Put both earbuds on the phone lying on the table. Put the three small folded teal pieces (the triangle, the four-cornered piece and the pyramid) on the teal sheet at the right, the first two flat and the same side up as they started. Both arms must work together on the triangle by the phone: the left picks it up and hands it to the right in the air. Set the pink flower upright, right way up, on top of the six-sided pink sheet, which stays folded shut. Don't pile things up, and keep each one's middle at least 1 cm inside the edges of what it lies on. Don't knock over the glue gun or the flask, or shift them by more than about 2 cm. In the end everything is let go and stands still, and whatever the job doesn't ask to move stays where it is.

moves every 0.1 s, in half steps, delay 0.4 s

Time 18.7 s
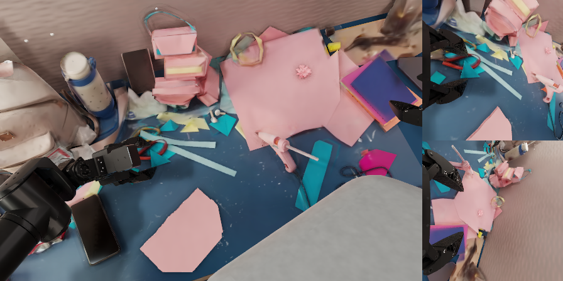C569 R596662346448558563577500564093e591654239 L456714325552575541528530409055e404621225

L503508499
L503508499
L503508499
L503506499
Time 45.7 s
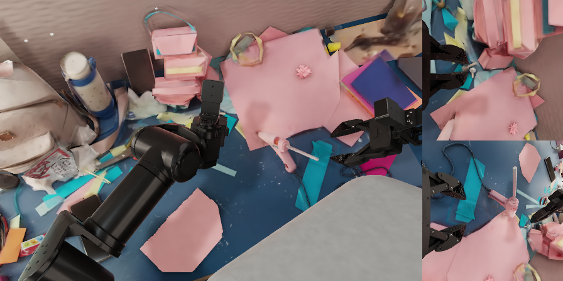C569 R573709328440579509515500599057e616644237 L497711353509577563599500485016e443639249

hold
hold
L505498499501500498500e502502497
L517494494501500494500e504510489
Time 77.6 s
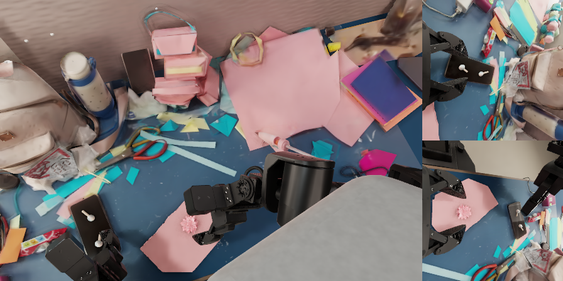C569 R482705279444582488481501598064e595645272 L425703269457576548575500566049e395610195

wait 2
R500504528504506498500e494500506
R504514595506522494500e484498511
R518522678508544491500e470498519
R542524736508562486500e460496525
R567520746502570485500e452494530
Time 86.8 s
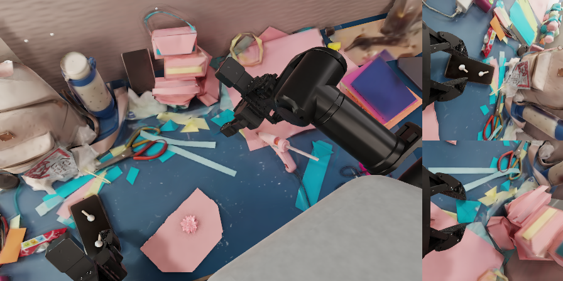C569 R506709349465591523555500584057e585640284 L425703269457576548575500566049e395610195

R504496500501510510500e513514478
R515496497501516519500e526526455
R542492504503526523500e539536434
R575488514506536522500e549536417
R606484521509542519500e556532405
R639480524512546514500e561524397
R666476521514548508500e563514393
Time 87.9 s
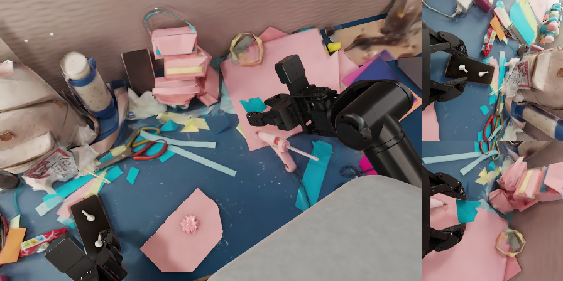C569 R529702355459578548581507558057e598649260 L425703269457576548575500566049e395610195

R538496495501506498500e512496484
R511498497
R505500499
R504500498
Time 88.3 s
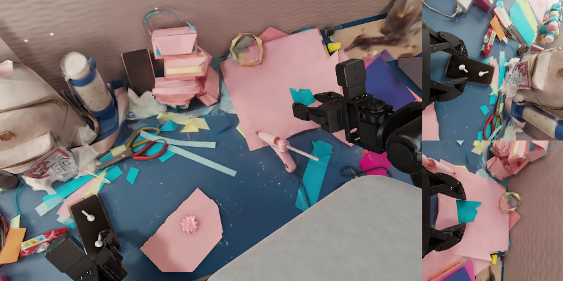C569 R557696357473572563593502537057e607649245 L425703269457576548575500566049e395610195

R505502499
R504502500
hold
hold
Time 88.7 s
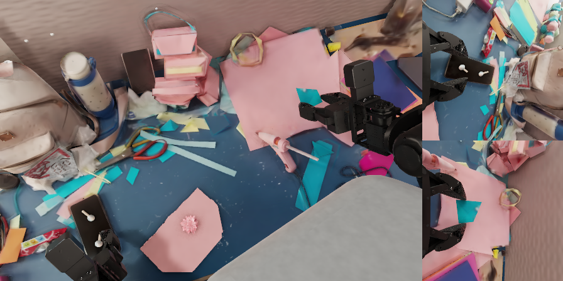C569 R560695356474572564593501536057e608648243 L425703269457576548575500566049e395610195

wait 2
R506510478496496495500e510496492
R520538423485484489500e540480472
R532562359473470482500e572458452
R545574317465462477500e586440448
R538560321464462479500e576438457
R528536373474474485500e550456474
R511512446490490494500e521480487
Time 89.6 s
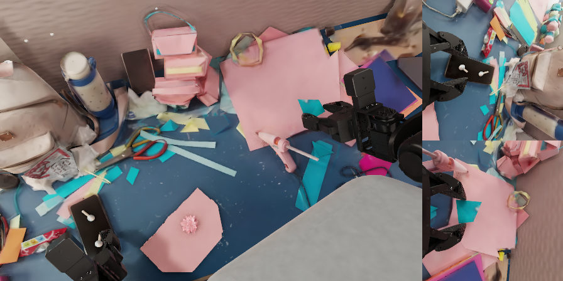C569 R562700346473578557590499543057e613645240 L425703269457576548575500566049e395610195

R501504487
hold
hold
hold
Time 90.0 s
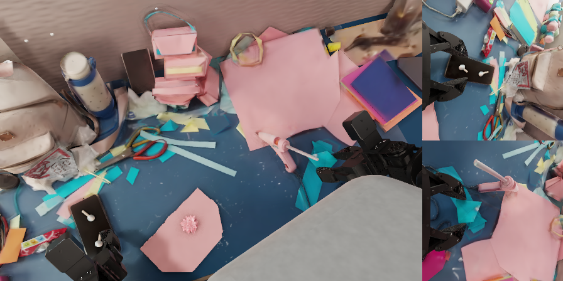C569 R569710317474591534579500561057e626636233 L425703269457576548575500566049e395610195

hold
R501512498
R501522498
R503530495
R500522496500498500500
R500518496e509492505
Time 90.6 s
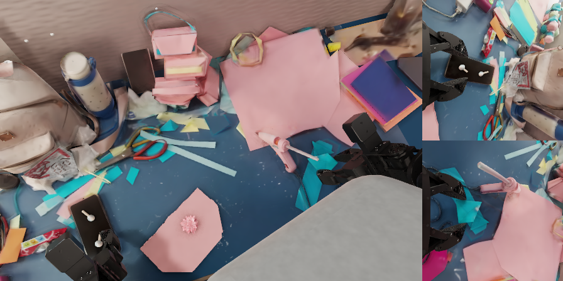C569 R569711317474591533579500562057e626635233 L425703269457576548575500566049e395610195

R500520496
R502518497
R502512497
R500508500
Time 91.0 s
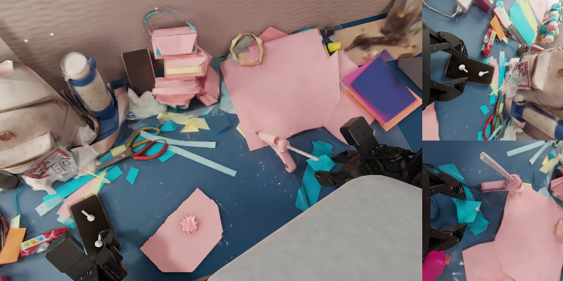C569 R569715317474590534578499562057e627634232 L425703269457576548575500566049e395610195

R499506497498500499514
R498502499
hold
R497498501501500503495
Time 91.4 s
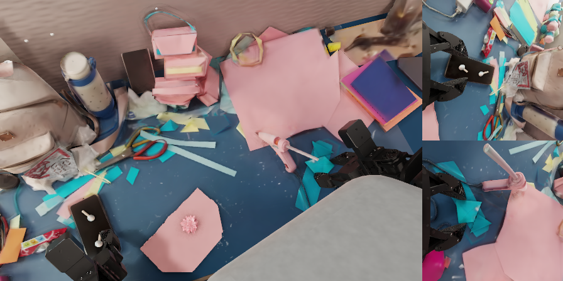C569 R569717317474590534578499562057e628634233 L425703269457576548575500566049e395610195

R498500499499500502491
R501502498500500500492
hold
hold
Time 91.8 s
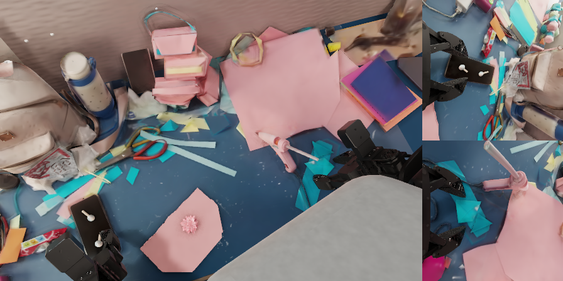C569 R569718317474591533578499562069e628634233 L425703269457576548575500566049e395610195

hold
hold
R500500500500500500505
R500500500500500500505
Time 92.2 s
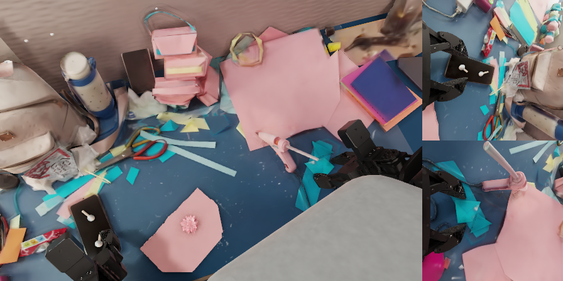C569 R569718317474591534578500562061e628634233 L425703269457576548575500566049e395610195

hold
hold
hold
hold
hold
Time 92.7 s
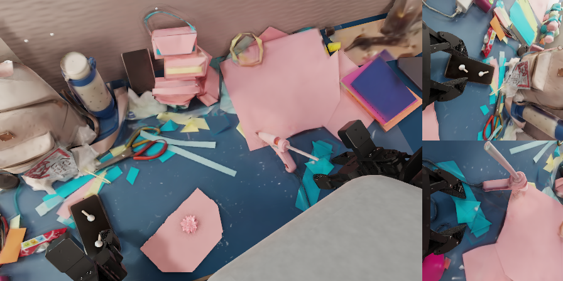C569 R569718317474591533578500562064e628634233 L425703269457576548575500566049e395610195

R500496500
R500494500
R500484500
R500474500
R498468503
R498468503
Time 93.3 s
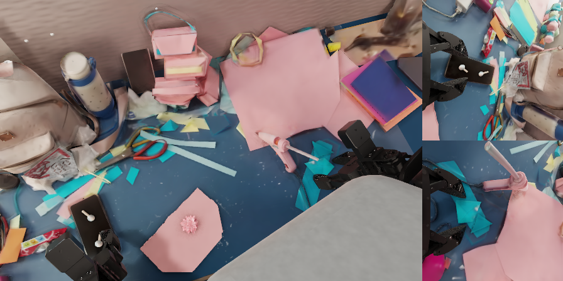C569 R569718316474591533578500562065e628634233 L425703269457576548575500566049e395610195

R497470505e508492510
R499482506e508492510
R503492506
R502498504
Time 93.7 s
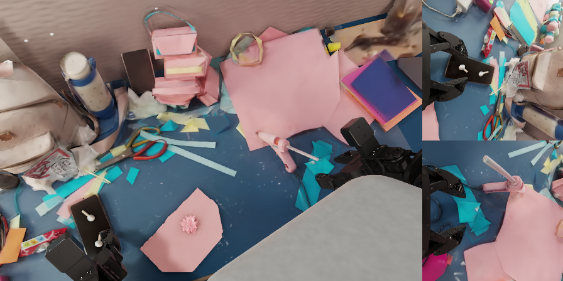C569 R569713316474591533578500562065e628633233 L425703269457576548575500566049e395610195

R502498504
hold
hold
hold
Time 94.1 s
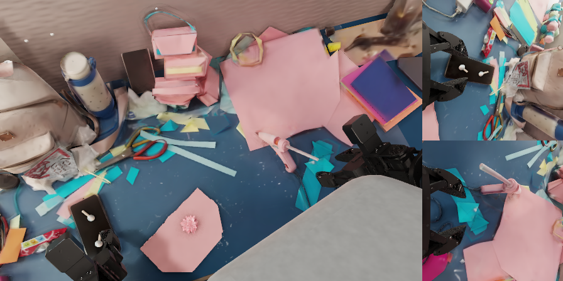C569 R569711316474591533578500562065e629632234 L425703269457576548575500566049e395610195

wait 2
R505500503e503496499
R523500511500502504500e513486494
R553502524502504508500e524470486
R583498533505504508500e534456481
R600490535505502508500e541444482
R608478538508496507500e543436486
R610466537510490503500e541432489
R602458528509482501500e536432494
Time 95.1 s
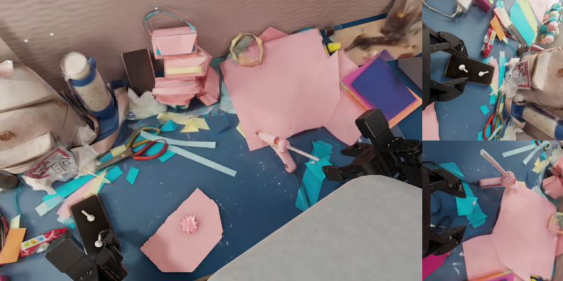C569 R575710321469588535579503562065e633628232 L425703269457576548575500566049e395610195

R587454521509478501500e531438499
R570458511507478500500e524446503
R554468504504482498500e517458503
R532482500501488498500e510474503
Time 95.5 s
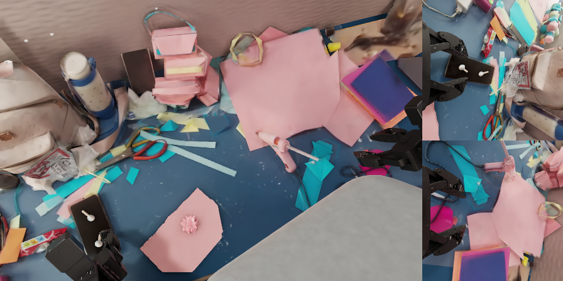C569 R593703329461584539574503567065e640616230 L425703269457576548575500566049e395610195

R514494499e503490502
R506502497
hold
hold
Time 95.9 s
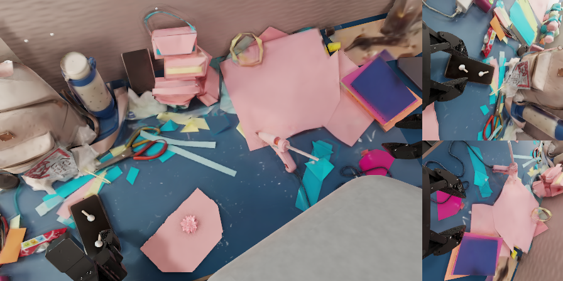C569 R605694331455581536563500578065e645606230 L425703269457576548575500566049e395610195

hold
L502500504e500500500
L505498519504506500500e501502503
L513498540509512501500e502506508
L520494561516518500500e504510514
L528490579521524501500e504514516
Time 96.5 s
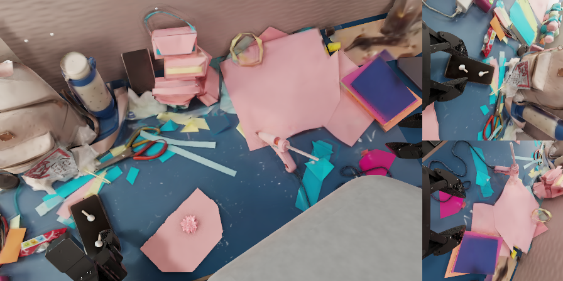C569 R606694331455582536562500578065e645605231 L425703269457576548575500566049e396611195

L535488590522528502500e507516520
L543484604524532503500e508520526
L552478612526538504500e510522531
L559474613527542505500e510522534
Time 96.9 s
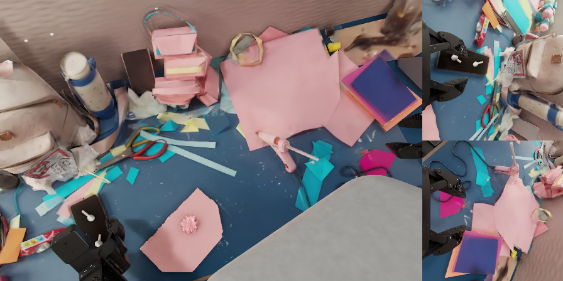C569 R606694331455582536562500578065e645605231 L429702279463572559582495558049e396612197

L567474611528544507500e513524538
L574476606524546510500e515524541
L582478601523550511500e516524544
L580478596522552513500e517520547
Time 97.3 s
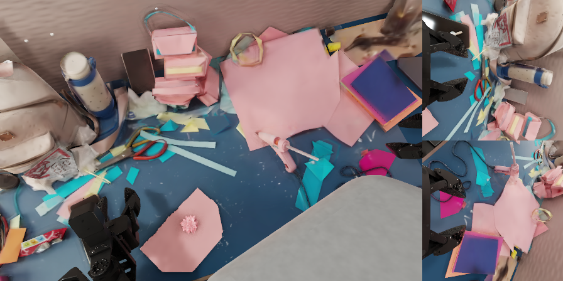C569 R606694331455582536562500578065e645605231 L439699300480559578594488533049e398616202

L579488586517552515500e519518551
L575494577513550517500e521518552
L569502568510550518500e521516554
L561512559507548520500e523512555
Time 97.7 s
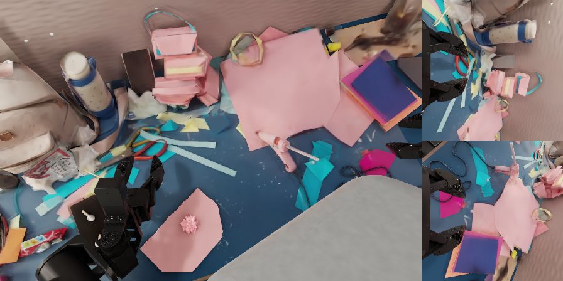C569 R606694331455582536562500578065e645605231 L456694320508544590600492495049e400620210

L548520552503546523500e525510556
L540524547498544522500e526508555
L524528542493540524500e528504556
L511530537490536524500e528500556
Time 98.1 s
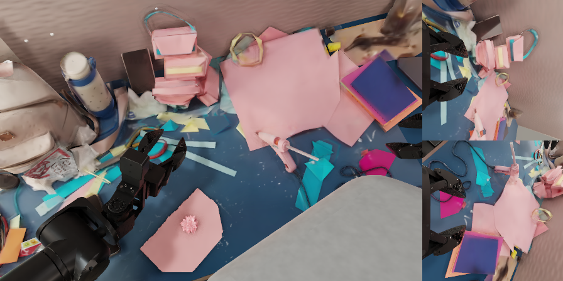C569 R606694331455582536562500578065e645605231 L473694334538539584590506457049e404624221

L501528531489532523500e527498553
L492528525485528521500e528496551
L484524523482524519500e529494549
L477520519482520519500e528492547
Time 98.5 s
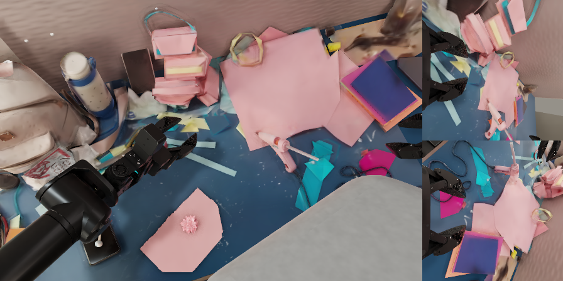C569 R606694331455582536562500578065e645605231 L481701341555550566569517430049e410625232

L475514515481516517500e526492543
L473510510480514514500e526490539
L473504510483510513500e524490535
L474500505483508513500e521490531
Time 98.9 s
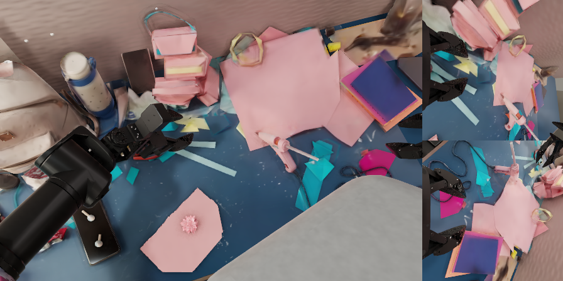C569 R606694331455582536562500578065e645605231 L479708344558566547550516415049e415624242

L478498501483506509500e519490527
L482494503487504506500e516492524
L485496503489502507500e513494517
L492494502492502505500e511494513
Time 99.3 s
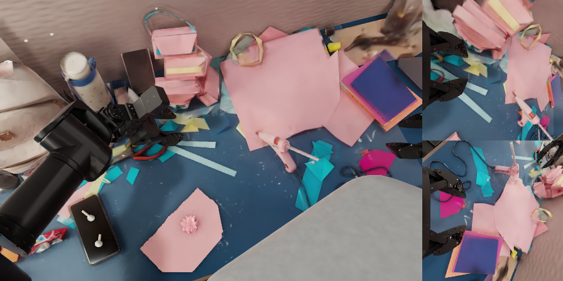C569 R606694331455582536562500578065e645605231 L473711345554578530540508409049e420622249

L499496502e507496509
L497498501e502498504
hold
hold
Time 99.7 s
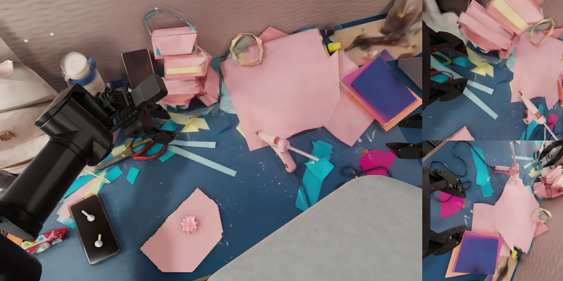C569 R606694331455582536562500578065e645605231 L469710345551584521537501407049e423621253

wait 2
L500508504498500499495
L499514509500500500495
L501516510
L502516508
L500516507
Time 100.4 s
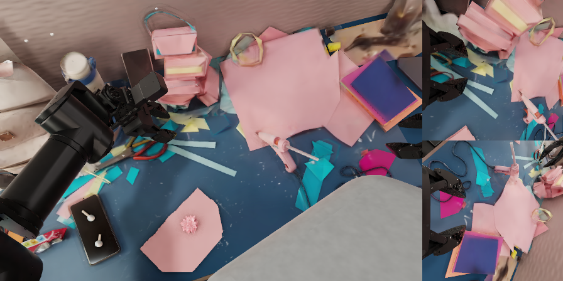C569 R606694331455582536562500578065e645605231 L469710345551584520536501407049e424620254

L501514505
L502512504
L502512504
L501512503
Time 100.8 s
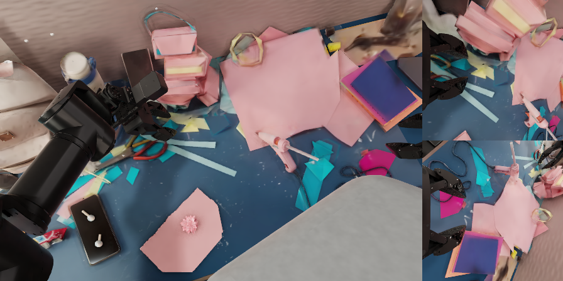C569 R606694331455582536562500578065e645605231 L469712347551584521536501407045e427621256

L502508501
L500508500
L502508501
L500510500
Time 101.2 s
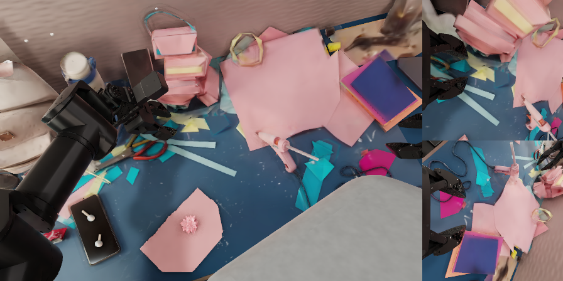C569 R606694331455582536562500578065e645605231 L469714348550584521536501407044e429622257

L502508501
L500510500
L502508501
L501506498
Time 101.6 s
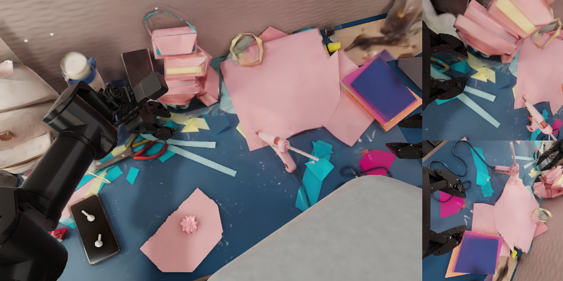C569 R606694331455582536562500578065e645605231 L469716349550584521536501407044e431622258

L503506499
L501510498
L501510498
L502510497
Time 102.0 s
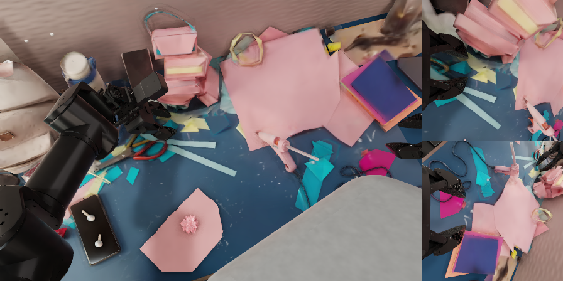C569 R606694331455582536562500578065e645605231 L468717349550584521536501407044e433622259

L504510498
L504508498
L501506498
L500506496
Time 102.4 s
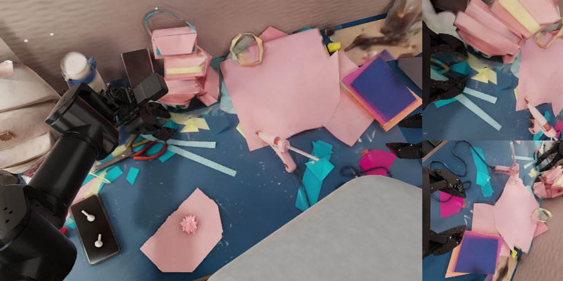C569 R606694331455582536562500578065e645605231 L468718349550584521536501407044e434623259

L500506496
L500506496
L500506496
L499506497
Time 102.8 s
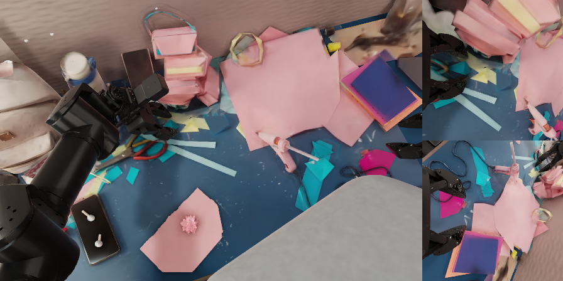C569 R606694331455582536562500578065e645605231 L469718350551584521536501407044e435623260

L499506497
L500504496
L499504495
L499504495
L498504496
L498504496
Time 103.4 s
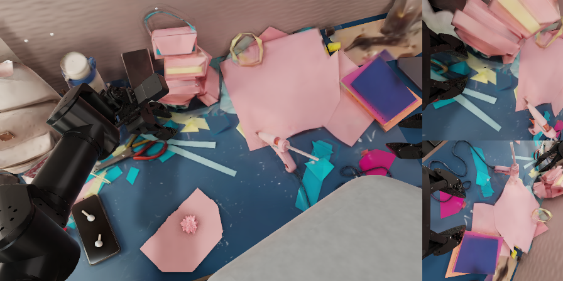C569 R606694331455582536562500578065e645605231 L469718350551584521536501407044e435623260

L498504496
L498504496
L498504496
L498506496
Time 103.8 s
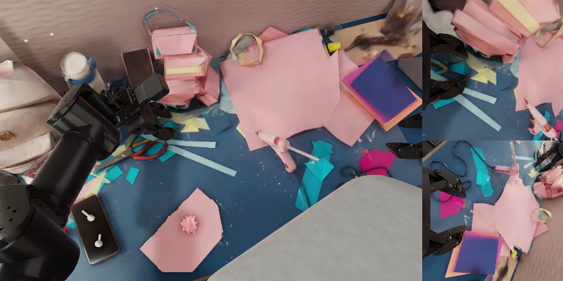C569 R606694331455582536562500578065e645605231 L469718350551584521536501407044e435623260

L496504495499502502493
L496504495499500502493
L496504495499500502493
L499504495498500499495
L499506495
L497506494
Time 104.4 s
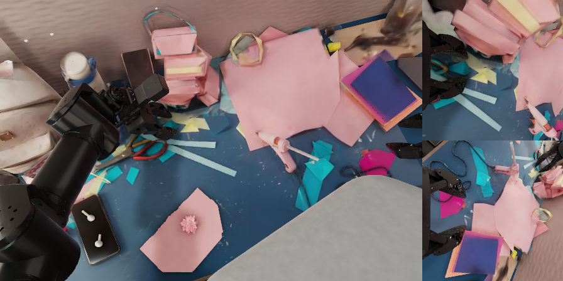C569 R606694331455582536562500578065e645605231 L469718350551584521536502407042e435623260

L498506492
L500506493
L500506493
L499506495
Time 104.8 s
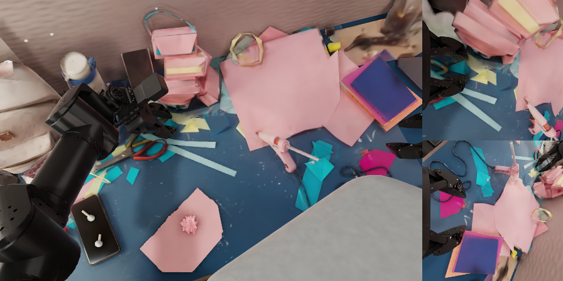C569 R606694331455582536562500578065e645605231 L469718350551583521536502407037e435623260

L499506495
L499506495
L500506493
L500504493
L499504495
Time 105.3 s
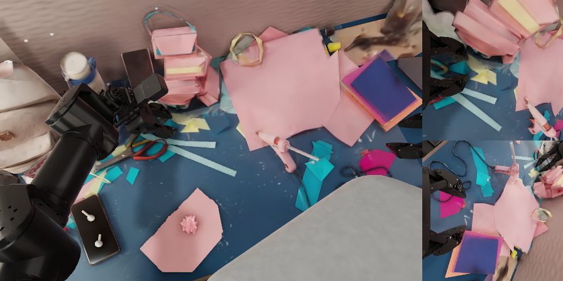C569 R606694331455582536562500578065e645605231 L469718350551583521536502407037e435623260

L499506495
L499506495
L499506495
L499506495
